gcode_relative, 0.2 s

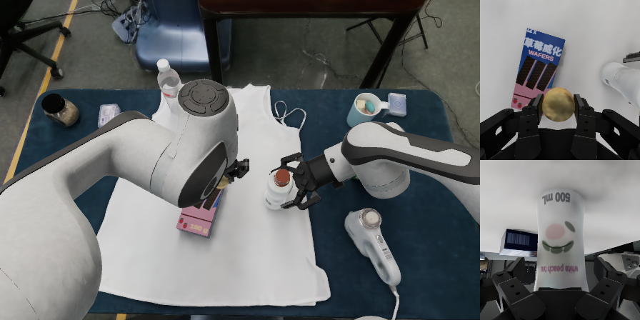R 408 -117 96, -26 82 -50, -95 -30 1, 85. L 401 31 213, -1 1 -100, 3 -100 -1, 37. Camera 173 -27 878, 38 2 -92, 1 -100 -1

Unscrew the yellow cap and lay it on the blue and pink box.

T1 G91 G1 X1.9 Y-6.9 Z5.0 A0.0 B0.0 C0.0 S84.7
T2 G91 G1 X0.4 Y16.8 Z-13.7 A0.0 B0.0 C0.0 S0.0
